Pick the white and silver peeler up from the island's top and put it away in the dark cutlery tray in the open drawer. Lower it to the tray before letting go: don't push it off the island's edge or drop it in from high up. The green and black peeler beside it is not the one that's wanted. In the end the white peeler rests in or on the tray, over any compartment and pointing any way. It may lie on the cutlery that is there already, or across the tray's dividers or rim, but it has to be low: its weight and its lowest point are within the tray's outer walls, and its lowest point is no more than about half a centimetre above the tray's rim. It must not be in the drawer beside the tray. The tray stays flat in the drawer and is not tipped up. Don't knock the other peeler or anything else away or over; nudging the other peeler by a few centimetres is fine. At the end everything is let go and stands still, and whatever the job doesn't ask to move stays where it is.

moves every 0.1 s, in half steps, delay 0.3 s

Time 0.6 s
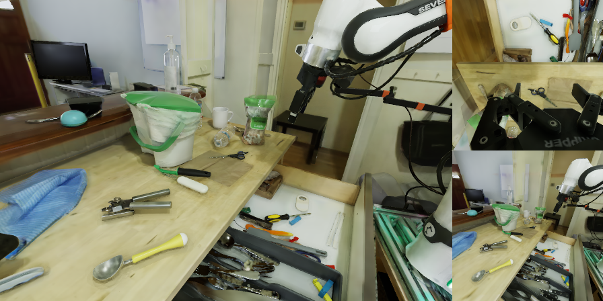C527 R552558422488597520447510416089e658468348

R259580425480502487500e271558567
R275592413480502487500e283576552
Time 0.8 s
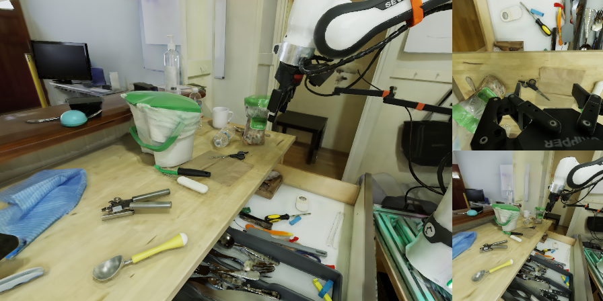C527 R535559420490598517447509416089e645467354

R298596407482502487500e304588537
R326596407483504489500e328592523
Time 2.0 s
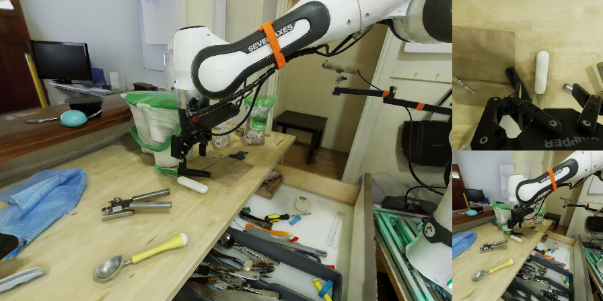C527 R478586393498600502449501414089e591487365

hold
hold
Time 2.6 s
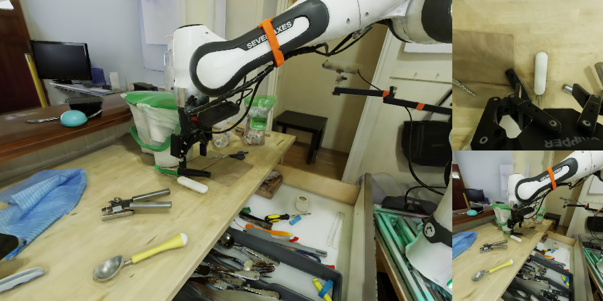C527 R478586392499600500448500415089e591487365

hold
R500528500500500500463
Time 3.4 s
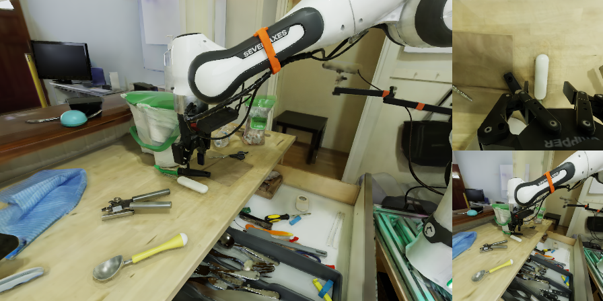C527 R479590392501600499448500415064e590489365

R498538502
R500530502
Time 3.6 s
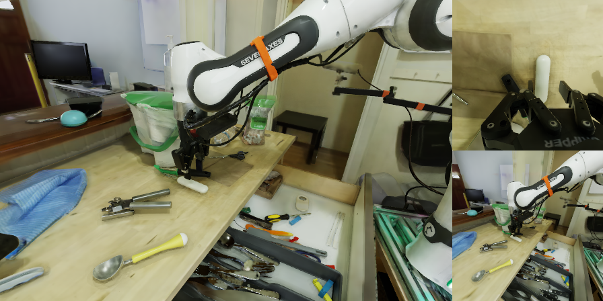C527 R478595392502600499448500415051e588490366

R500524502
R500522502
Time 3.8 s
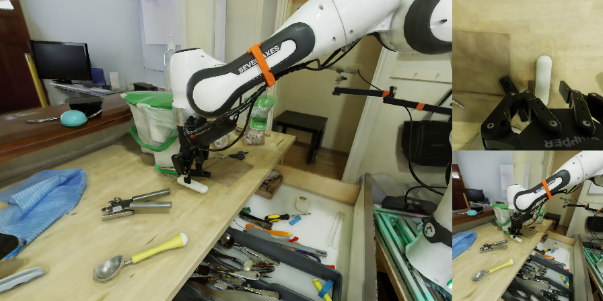C527 R478598392502600499448500415052e587492366

R502522502
R502524502
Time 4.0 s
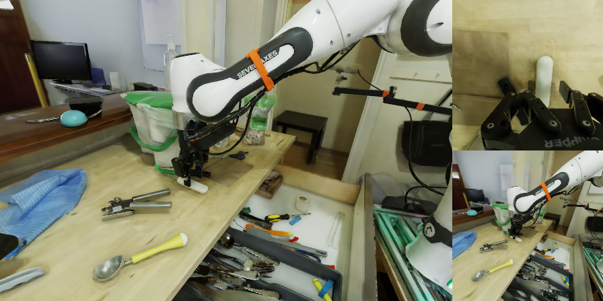C527 R478600392502600499448500415052e586492366

R502520502
R502514502
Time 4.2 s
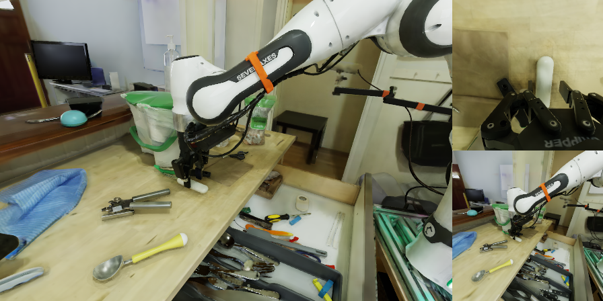C527 R478602392502600499448500415052e585493366

R502508502
R502506502
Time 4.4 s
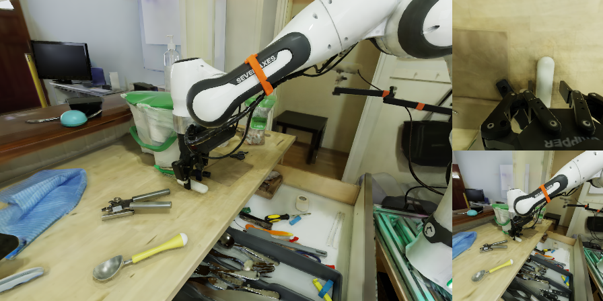C527 R478603392502600499448500415052e585493366

R504504503
R504500501
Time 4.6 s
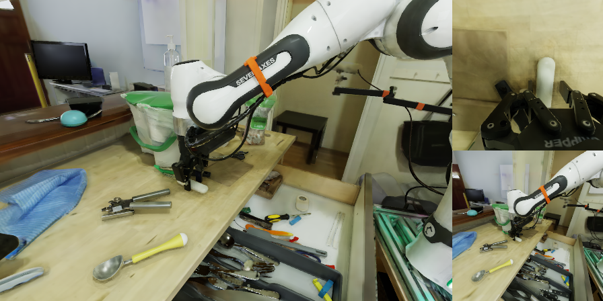C527 R478604392502600499448500415052e585494366

R506496501
R506494501
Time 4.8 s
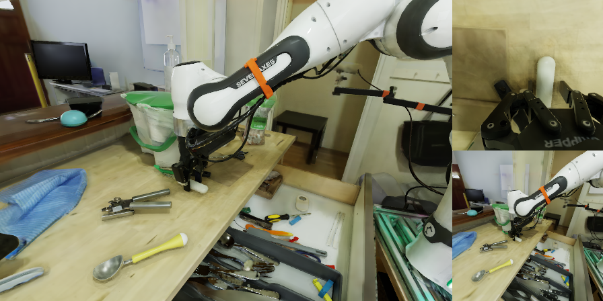C527 R477605392501600499448500415052e585494366

R506492503
R504494503
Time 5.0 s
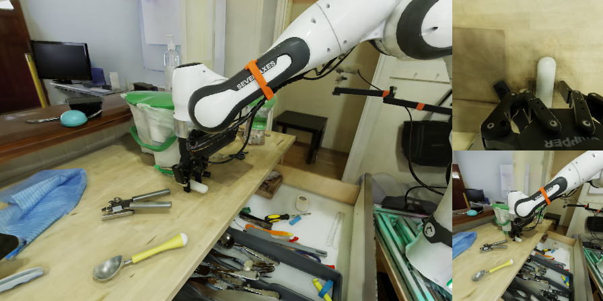C527 R477605392500600500448500415052e585493366

R504496503
hold
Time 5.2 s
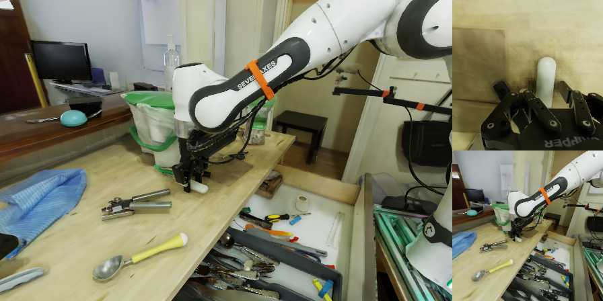C527 R477605392500600500448500415052e585493366

hold
hold
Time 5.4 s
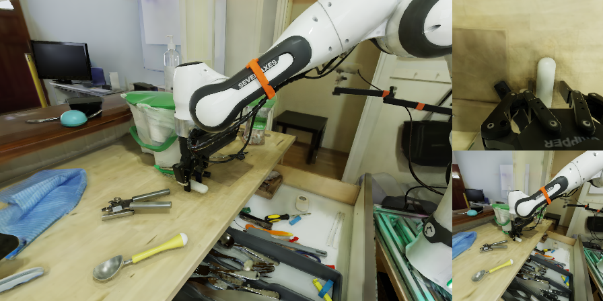C527 R478605392500600500448500415052e585493366

hold
R498500502500500500460
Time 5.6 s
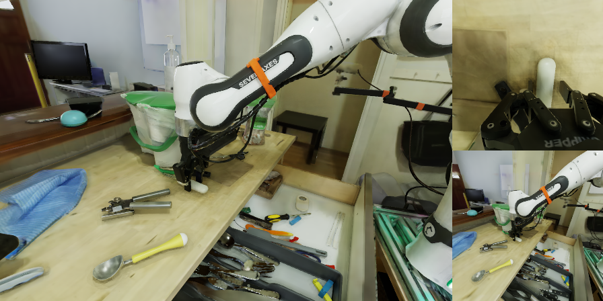C527 R478604392500600500448500415052e586493366

R498500502500500500460
R498500502500500500460
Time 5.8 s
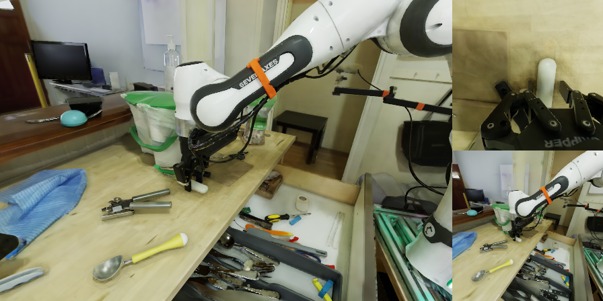C527 R478604392500600500448500414052e586493366

R498500502500500500463
R509474493500500500471
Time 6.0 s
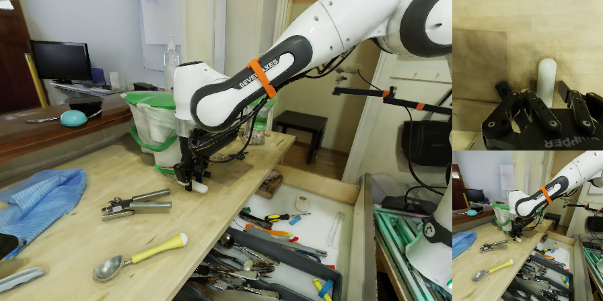C527 R478605392500600500448500414043e586493366

R522448487500500500472
R551420470500500500472
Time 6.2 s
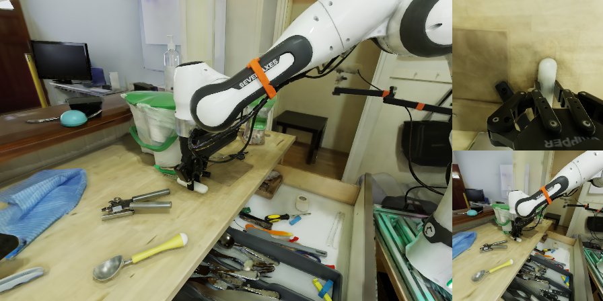C527 R478604392500600500448500414029e586493366

R583402452
R603416439
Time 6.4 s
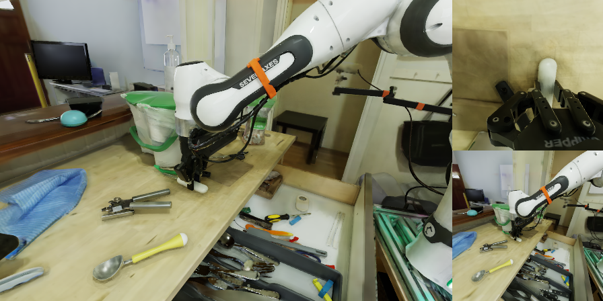C527 R478604392500600500448500414029e586492366

R614438435
R616462435500502498490
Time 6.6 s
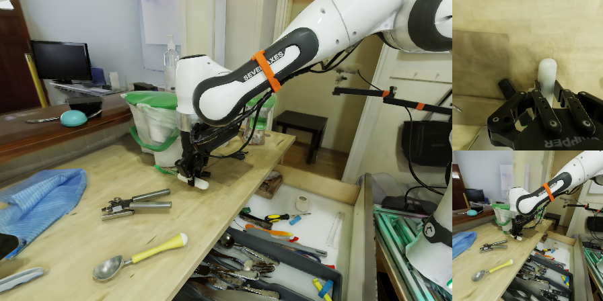C527 R480599391499600500449500414029e589489365

R591480450
R585490453
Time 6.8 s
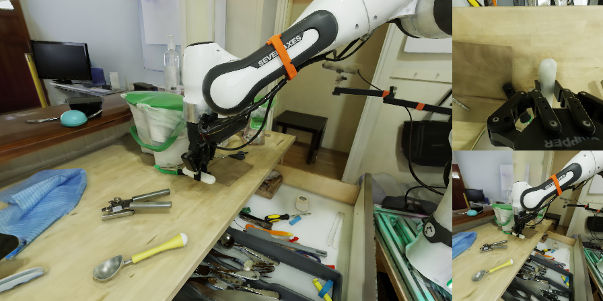C527 R485592387498600500450500414029e595483363

R581496452502504502490
R585496447
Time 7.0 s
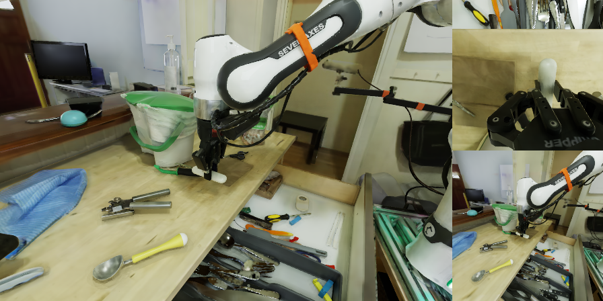C527 R493590383500600500451500413029e602479361

R570494454
R572490453501504504490
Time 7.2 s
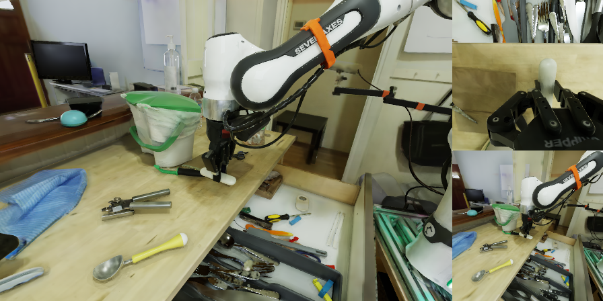C527 R499589381500600500451500413029e607476360

R576488453503504507490
R583490450503504507490
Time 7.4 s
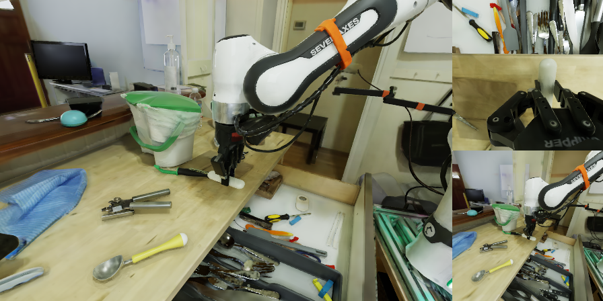C527 R505590377501600500451500413029e611474358

R568490456503504505490
R570488454503504505490
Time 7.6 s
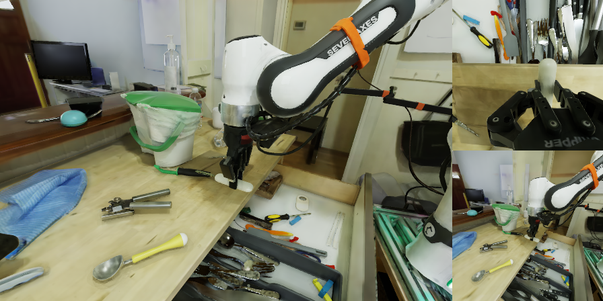C527 R510590374500600500452500413029e616472357

R572486455503504507490
R579488450501504506490
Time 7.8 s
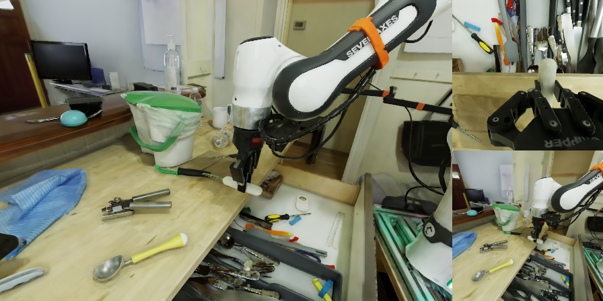C527 R516590371500600500452500412029e620470356

R565488460501504506490
R568490456501504506490
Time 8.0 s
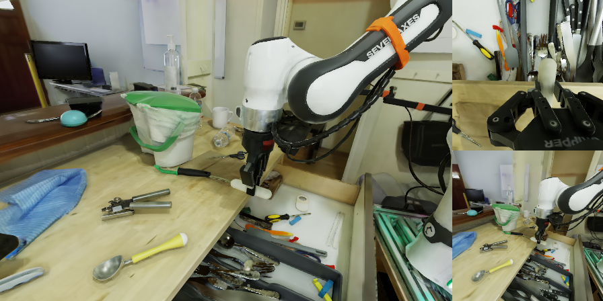C527 R521590368500600500452500412029e625469355

R570492454501506506490
R577496448501506506490
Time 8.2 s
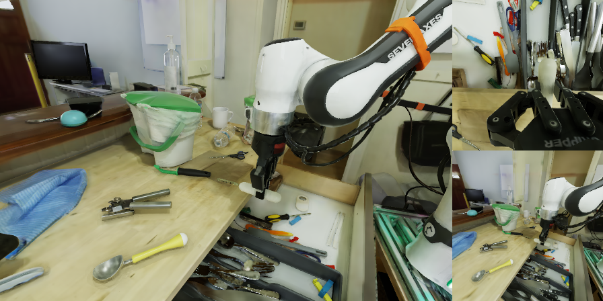C527 R526590365500600501453500412029e630468354

R560494455501506506490
R556508456501506506490
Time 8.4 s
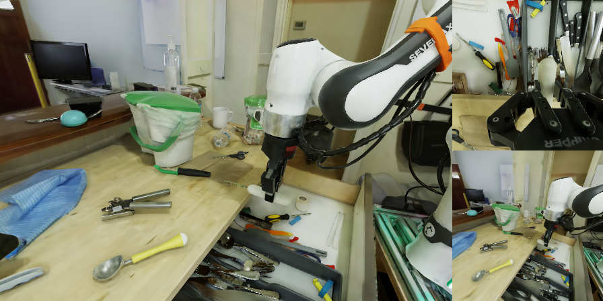C527 R532591363499600501454501411029e636467352

R553524458499506506490
R558540457499506506490
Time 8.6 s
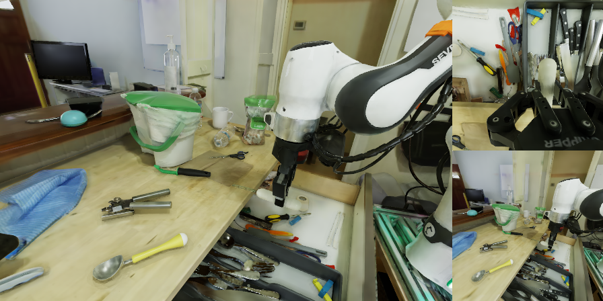C527 R537592360499600502454501411029e640466351

R542532462499506506490
R529544468497508506490
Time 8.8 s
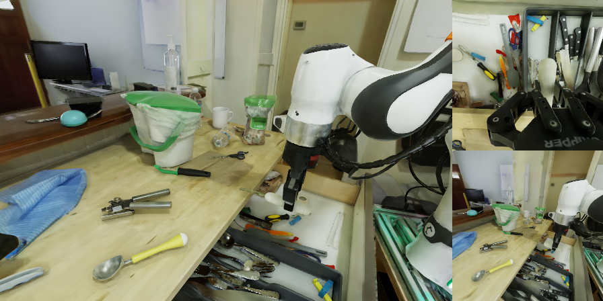C527 R542593357499600502454501411029e645466351

R514554474497508506490
R510572477497508504490
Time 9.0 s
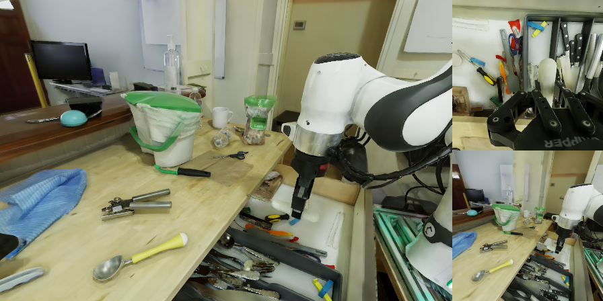C527 R547597355499600503455502411029e647466350

R501562480498508502490
R493572483498508502490
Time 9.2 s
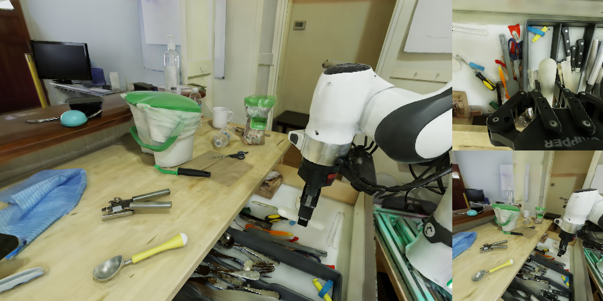C527 R550600354498600503455502411029e647466350

R484578487498508502490
R481590491498506502490
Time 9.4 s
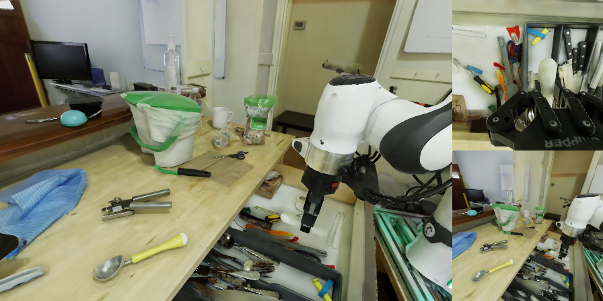C527 R552605353497600503455501411029e645466350

R483576495500506500490
R480580497500506500490
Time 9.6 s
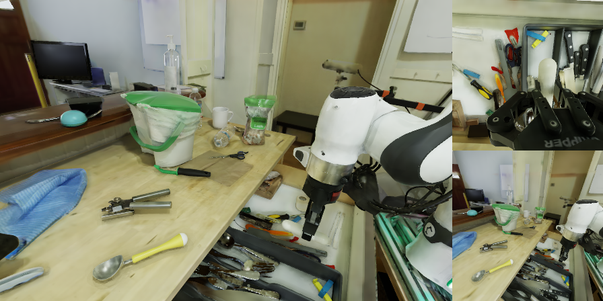C527 R553610352497600502454500411029e641466350

R478584497500508500490
R476594496500508500490
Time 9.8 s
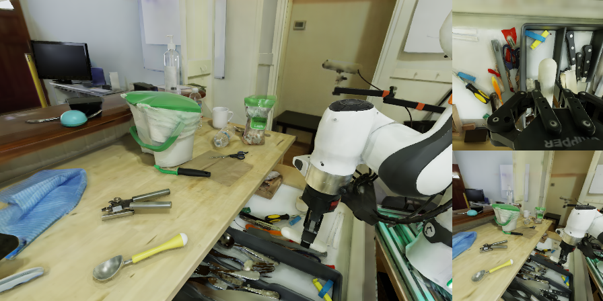C527 R553616351496600502454500411029e634467351

R476578496498508500490
R474578500498508500490
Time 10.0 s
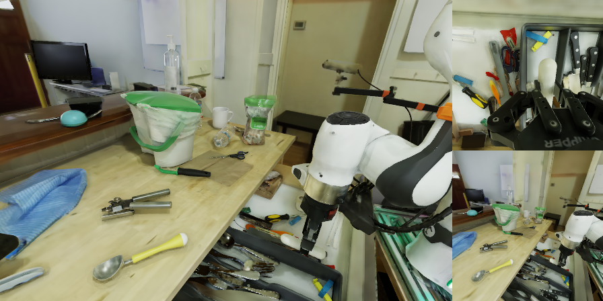C527 R554622352497600502454500411029e627468352

R471572503498508500490
R469566503500508502490
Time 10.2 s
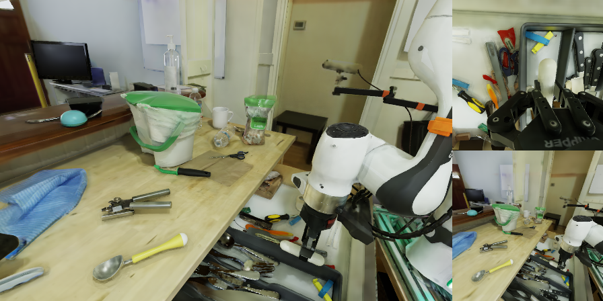C527 R554628351497600502454501411029e620470353

R472562500500506500490
R472552498500506500490
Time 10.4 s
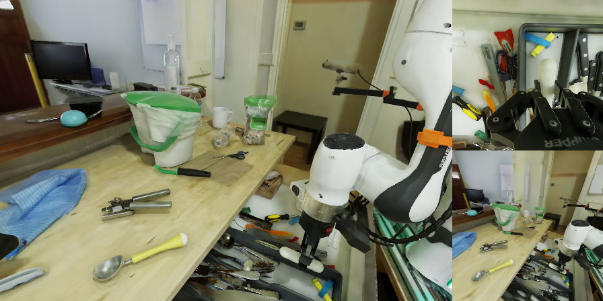C527 R554633351497600502454500411029e614472355

R472544500500506500490
R471536502502506502490
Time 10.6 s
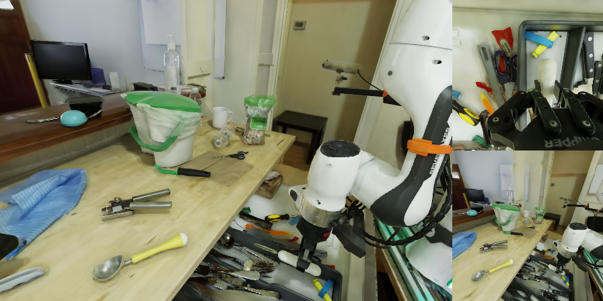C527 R554637351497600501454500411029e608475355

R473530504502506502490
R475528502502506502490
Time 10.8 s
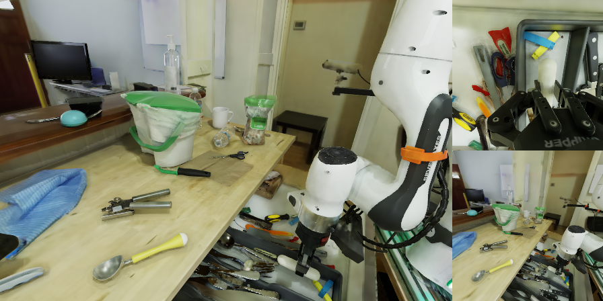C527 R554641351497600501454500411029e604477355

R477528502502506502490
R477528502502506502490
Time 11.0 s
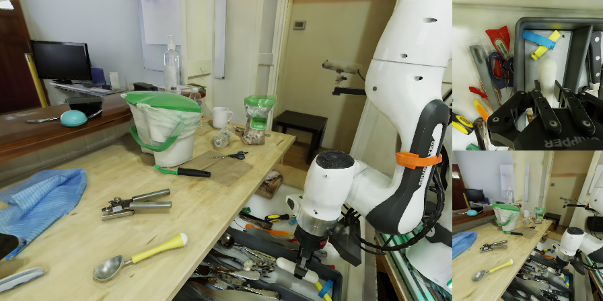C527 R554643351497600501454499411029e601479355

R477522502502506500490
R477516502502506500490
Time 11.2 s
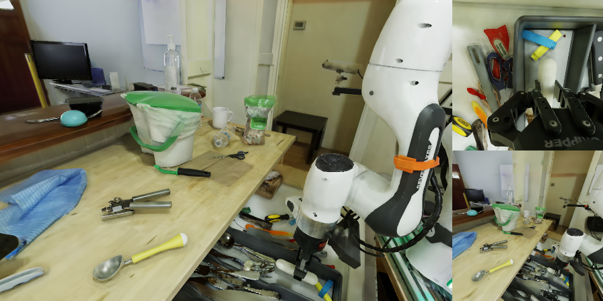C527 R554645351497600501454499411029e599480354

R477512504502506500490
R477508504502506502490
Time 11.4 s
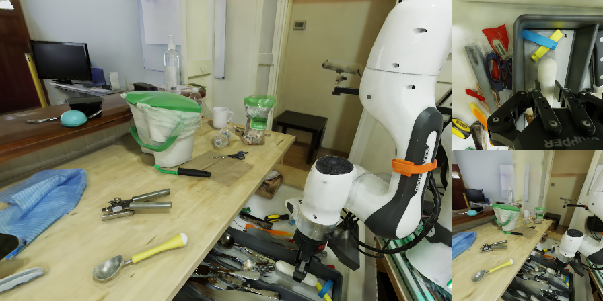C527 R554646351497600501454499411029e598481354

R479508503502506502490
R479508503502506502490
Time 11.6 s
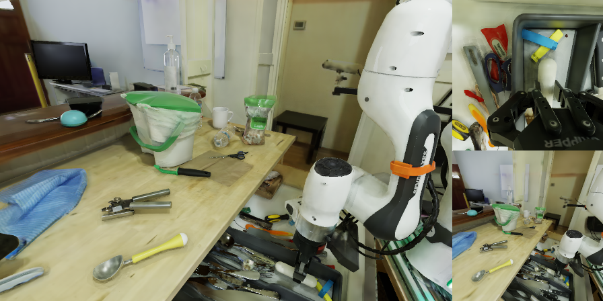C527 R553647351497600501454500411029e597481353

R484506501
R488506502
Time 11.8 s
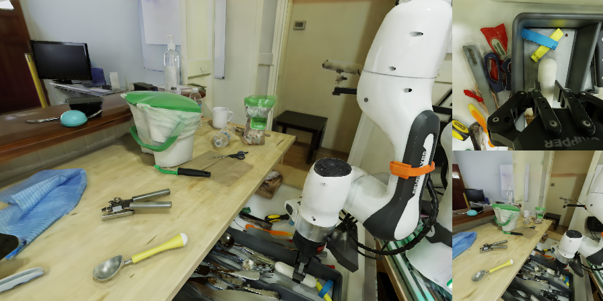C527 R553647351497600501454500411029e596482353

R491502503
R493500503
